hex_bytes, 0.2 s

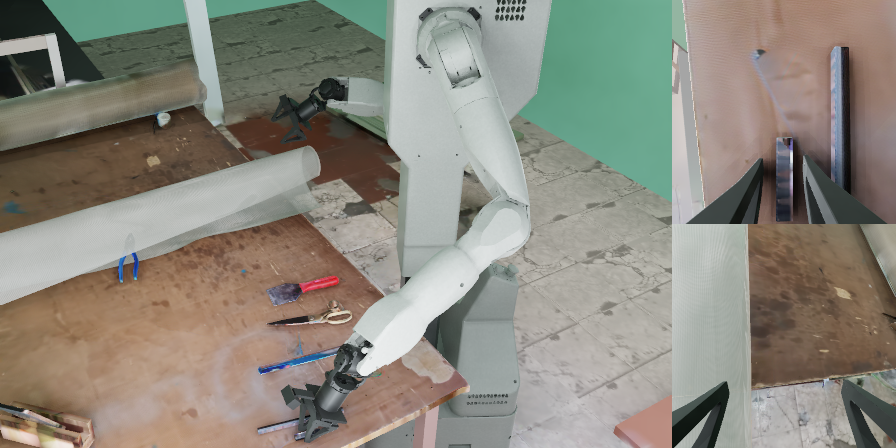R -178 1089 2117, -80 60 -4, -34 -40 85, 89. L -64 1282 1078, -50 85 -18, -34 -1 94, 30. Base. Camera 1297, 0 56 83, 100 0 0

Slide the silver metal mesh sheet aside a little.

8008008008008008000258608047567FE80A7F6A5D800800800
